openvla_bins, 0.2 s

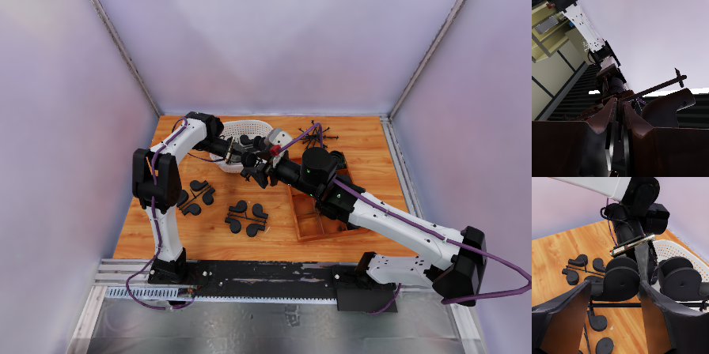R -34 -41 629, -84 -42 33, 53 -78 34, 50. L -39 -57 721, 94 34 0, 34 -94 1, 4. Camera 853, -2 -51 -86

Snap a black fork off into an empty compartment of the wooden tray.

128 129 128 129 127 127 142 128 128 128 128 128 128 0
